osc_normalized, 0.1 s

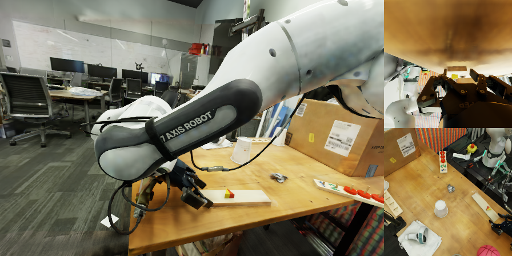R 433 348 14, -10 -80 -59, 99 -13 1, 68. Camera 91 535 330, 91 -30 -29, -28 -95 13

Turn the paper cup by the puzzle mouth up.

[0.001, -0.003, 0.022, 0.019, -0.001, 0.001, -0.67]
